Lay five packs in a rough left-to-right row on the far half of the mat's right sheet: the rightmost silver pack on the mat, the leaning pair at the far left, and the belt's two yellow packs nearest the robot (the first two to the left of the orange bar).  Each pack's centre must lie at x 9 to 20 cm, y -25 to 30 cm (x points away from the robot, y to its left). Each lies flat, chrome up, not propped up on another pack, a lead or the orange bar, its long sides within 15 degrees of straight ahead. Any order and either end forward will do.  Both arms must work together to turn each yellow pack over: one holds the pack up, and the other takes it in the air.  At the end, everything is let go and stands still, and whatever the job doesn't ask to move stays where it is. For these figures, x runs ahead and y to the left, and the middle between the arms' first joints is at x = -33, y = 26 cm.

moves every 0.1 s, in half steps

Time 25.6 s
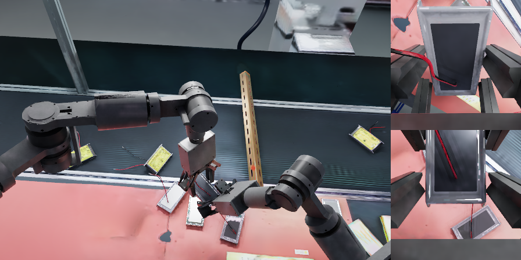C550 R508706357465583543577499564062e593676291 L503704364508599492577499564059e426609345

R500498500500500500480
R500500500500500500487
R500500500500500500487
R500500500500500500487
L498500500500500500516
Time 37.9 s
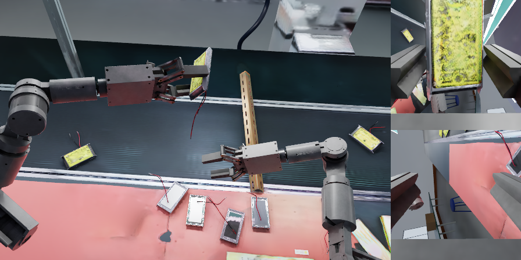C550 R503682373403525504525597503072e576669296 L502614383595513527520405475059e381661329

R491268565517506591500e469460544
R519284559519510585500e473462540
R542306553518514577500e477466534
R556340544515514567500e480470528
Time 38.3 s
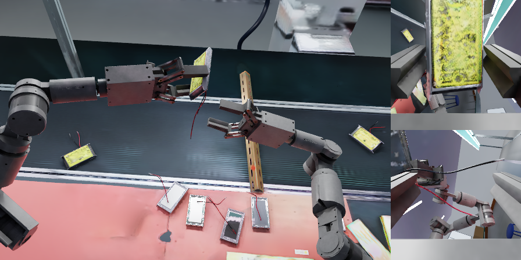C550 R508639385407464511466592518072e570661304 L502614383595513527520405475059e381661329

R557380536512512553500e486474525
R548416524507510538500e489482517
R529454514504506522500e492492507
R510484505503502508500e498496502
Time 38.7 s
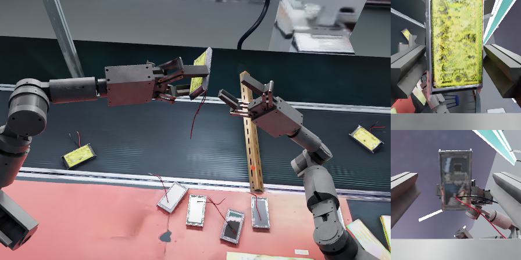C550 R516623390420442514446580525072e568658308 L502614383595513527520405475059e381661329

hold
hold
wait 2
R492494501
R482488503
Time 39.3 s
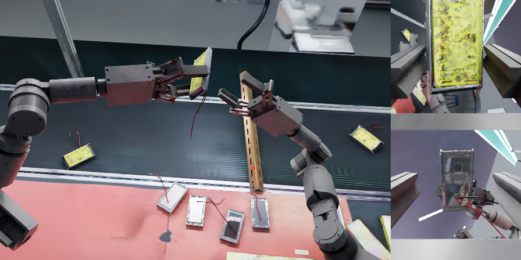C550 R515622390420441513446580525072e568657308 L502614383595513527520405475059e381661329

R478486504
R478486504
R480486504
R480486504
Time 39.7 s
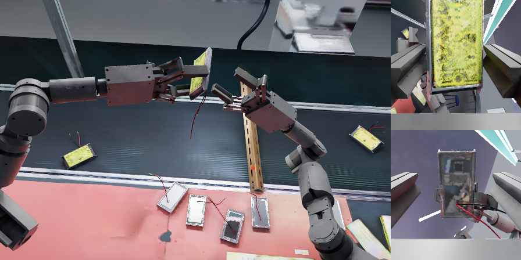C550 R511619391420441513446580525072e565656308 L502614383595513527520405475059e381661329

R480488504
R480488504e500504496
R478486504e502504496
R480488504
